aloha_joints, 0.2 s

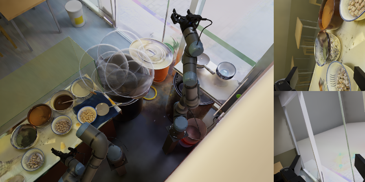R joints -30 -89 -15 -73 16 9, 414 -360 1088, 97 -23 1, -22 -95 -21, 87. L joints 30 -96 -123 -228 -20 -14, 198 720 257, 79 49 -35, -21 -33 -92, 88. Camera -423 294 1993, 43 -19 -88, -40 -91 0
[0.529, -1.677, -2.147, -3.977, -0.356, -0.241, 1.00, -0.515, -1.551, -0.267, -1.276, 0.283, 0.151, 1.00]

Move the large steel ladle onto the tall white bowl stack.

[0.676, -1.705, -2.120, -3.991, -0.354, -0.238, 1.00, -0.515, -1.551, -0.267, -1.276, 0.283, 0.151, 1.00]
